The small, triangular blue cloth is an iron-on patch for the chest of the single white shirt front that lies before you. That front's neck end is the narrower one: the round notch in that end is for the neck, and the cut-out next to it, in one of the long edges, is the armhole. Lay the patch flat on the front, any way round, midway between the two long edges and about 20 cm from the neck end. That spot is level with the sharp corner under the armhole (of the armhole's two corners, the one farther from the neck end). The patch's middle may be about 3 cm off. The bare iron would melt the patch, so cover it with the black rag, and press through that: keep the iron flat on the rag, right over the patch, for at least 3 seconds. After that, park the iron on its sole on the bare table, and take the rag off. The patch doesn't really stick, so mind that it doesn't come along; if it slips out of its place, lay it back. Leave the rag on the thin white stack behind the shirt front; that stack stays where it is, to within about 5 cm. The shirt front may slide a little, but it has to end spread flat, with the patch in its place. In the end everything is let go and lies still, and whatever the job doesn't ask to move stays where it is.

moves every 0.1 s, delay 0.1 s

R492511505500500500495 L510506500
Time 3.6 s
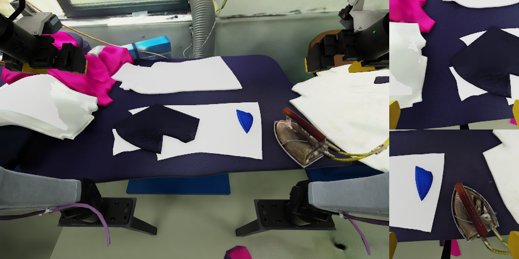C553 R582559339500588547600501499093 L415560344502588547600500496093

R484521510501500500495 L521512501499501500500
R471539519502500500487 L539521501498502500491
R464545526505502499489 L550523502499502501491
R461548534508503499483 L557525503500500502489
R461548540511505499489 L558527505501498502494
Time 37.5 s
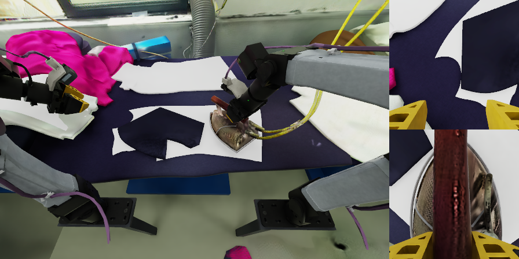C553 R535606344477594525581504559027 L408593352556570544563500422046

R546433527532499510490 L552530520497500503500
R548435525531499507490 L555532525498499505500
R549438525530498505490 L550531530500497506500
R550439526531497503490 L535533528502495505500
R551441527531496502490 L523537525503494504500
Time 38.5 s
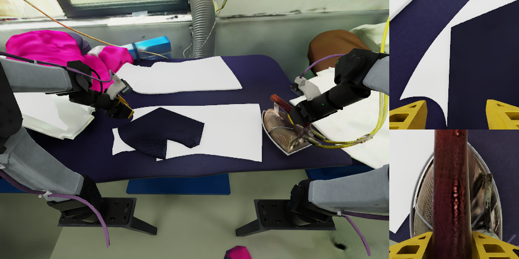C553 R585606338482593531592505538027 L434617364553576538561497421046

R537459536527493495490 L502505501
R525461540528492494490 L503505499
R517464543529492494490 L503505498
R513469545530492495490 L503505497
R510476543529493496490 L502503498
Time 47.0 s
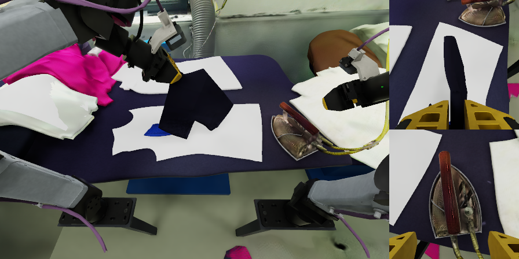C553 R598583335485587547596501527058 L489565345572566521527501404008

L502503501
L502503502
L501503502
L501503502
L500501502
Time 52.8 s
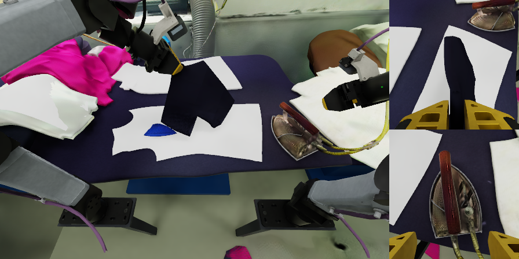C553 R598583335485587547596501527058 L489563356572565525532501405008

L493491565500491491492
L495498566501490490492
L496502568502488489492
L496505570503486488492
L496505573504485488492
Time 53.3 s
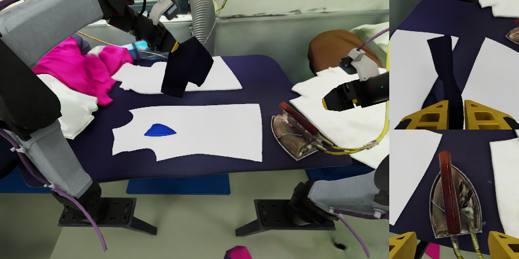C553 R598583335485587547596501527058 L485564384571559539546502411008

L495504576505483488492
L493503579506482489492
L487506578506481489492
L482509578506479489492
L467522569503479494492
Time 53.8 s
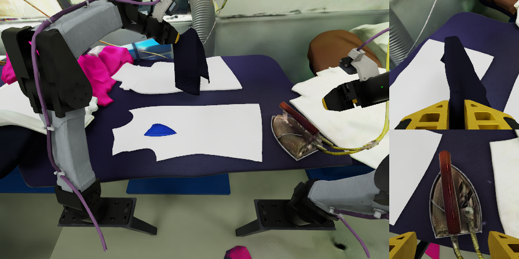C553 R598583335485587547596501527058 L483570412568549554562501422008

L456532561500480498492
L445542549497482501492
L439549541495482503492
L439557534493483503492
L441561531493484504492
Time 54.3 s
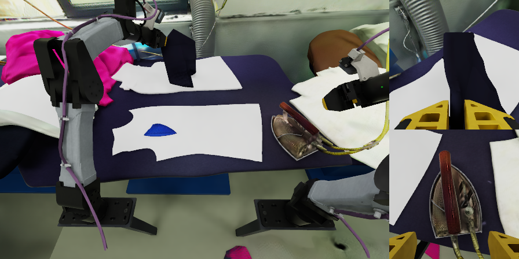C553 R598583335485587547596501527058 L466584432554550567578500437008

L447562530495485503492
L450560529497485502492
L453558528499485501492
L453558528500485501492
L457557526499485500492
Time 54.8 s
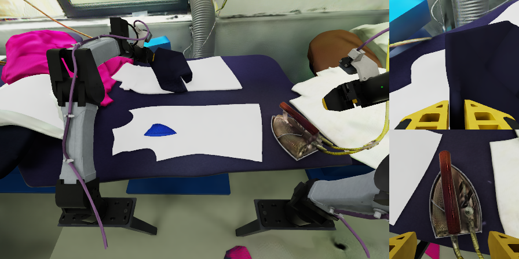C553 R598583335485587547596501527058 L446607442540557571587500451008

L459555524499486500492
L466543519500488499492
L473531515502491499492
L479522511503493499492
L483520509503495499492
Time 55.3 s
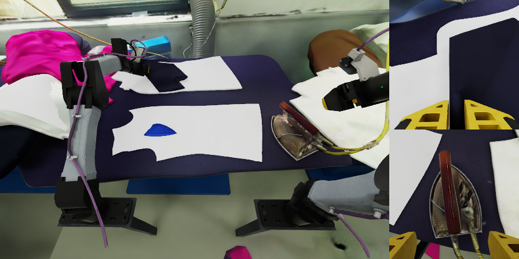C553 R598583335485587547596501527058 L434627447531561573592500461008

L487515507502496499492
L490513505501496499492
L492510503501497499534
L493508503500497499534
L493509502500497499524
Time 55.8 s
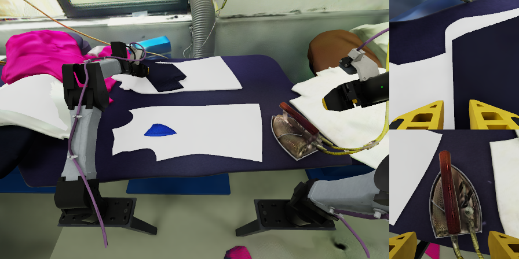C553 R598583335485587547596501527058 L432629449530558575593501462041

L493510501499497499500
L494509501499497499500
L495508500
L497492492
L498478483
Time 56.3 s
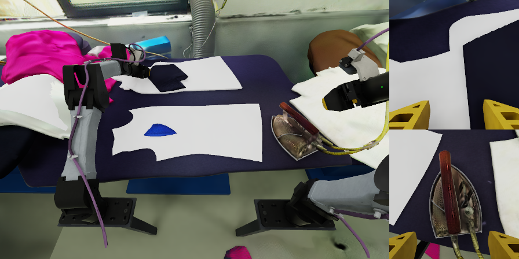C553 R598583335485587547596501527058 L431631449530558576593500464041

L497458465497499500500
L495437451495499501500
L488424440491498504513
L483416435488497506513
L482426436486497507515
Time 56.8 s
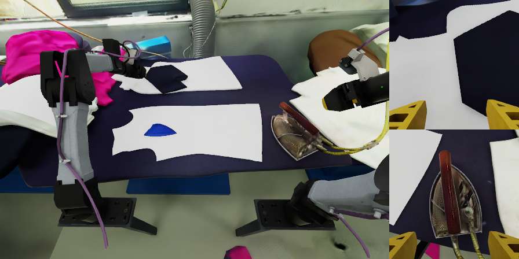C553 R598583335485587547596501527058 L428620435526564572595498467050

L483446434483497508508
L489473441482499507507
L493491446481500506500
L498499458485501504500
L500497468489502503500
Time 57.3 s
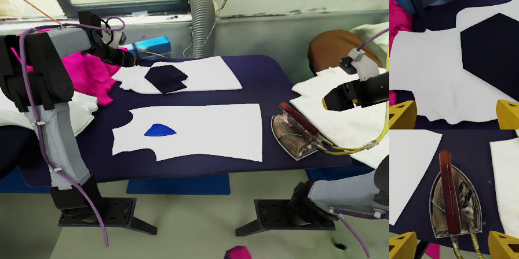C553 R598583335485587547596501527058 L421602421519574565596499473064

L501490476494502502500
L502486481497503502500
L502484483499503502500
L502483484499503502500
L502483486
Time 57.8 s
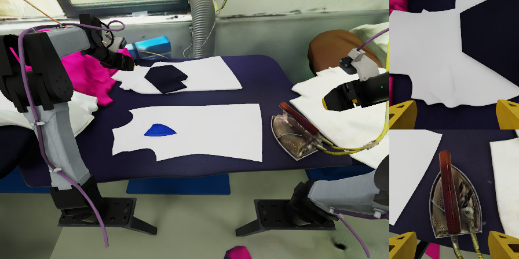C553 R598583335485587547596501527058 L421604417518578559596499473064

L502486491
L502494495
L501502498
L501506499
L501505500
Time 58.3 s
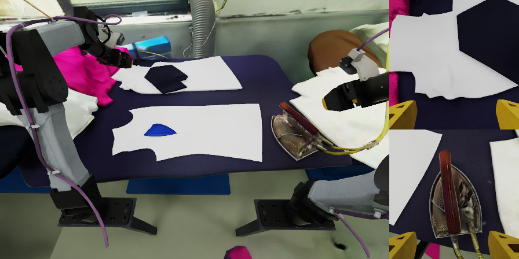C553 R598583335485587547596501527058 L421599414518578560596500471064

L501504501
L501504501
L501503501
L501503502
L501502502
L501502502
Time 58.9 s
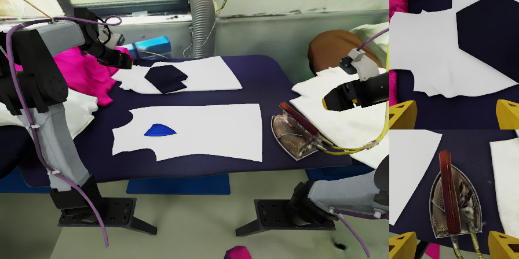C553 R598583335485587547596501527058 L421600414518579559596500471064

L501502502
L501501502
L500501502
L500502502
L500501502
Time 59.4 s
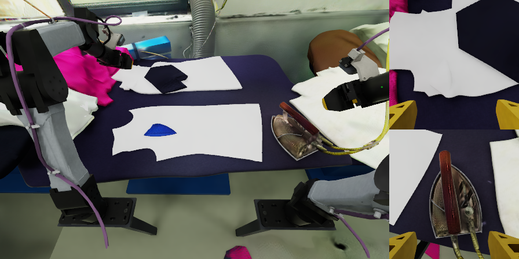C553 R598583335485587547596501527058 L421600414518579559596500471064

L501501502
L500501502
L500501502
L499501502
L500501502
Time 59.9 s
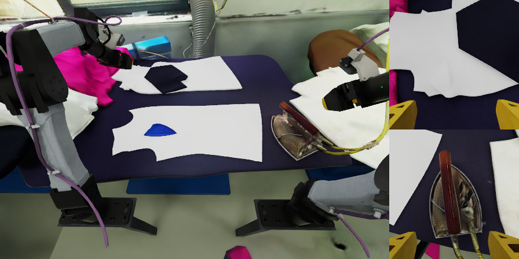C553 R598583335485587547596501527058 L421600414518579559596500471064

L500501502
done
